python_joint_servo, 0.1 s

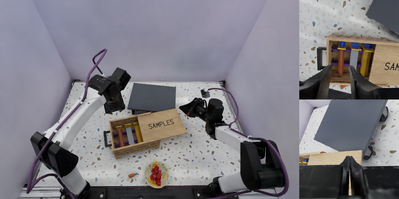R joints 5 84 39 28 -28 29, 401 -175 168, 80 54 -26, 31 -74 -59, 0. L joints -30 98 106 -78 -21 -44, 324 163 245, 45 15 -88, 31 -95 -1, 30. Camera -110 21 871, 62 -2 -78, -2 -100 2
right.servo_j([0.083, 1.474, 0.684, 0.497, -0.491, 0.508])
right.gripper.move(0.000)
left.servo_j([-0.529, 1.716, 1.854, -1.363, -0.363, -0.768])
left.gripper.move(0.030)

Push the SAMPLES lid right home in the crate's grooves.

right.servo_j([0.212, 1.467, 0.776, 0.120, -0.140, 0.352])
left.servo_j([-0.531, 1.708, 1.848, -1.361, -0.377, -0.771])
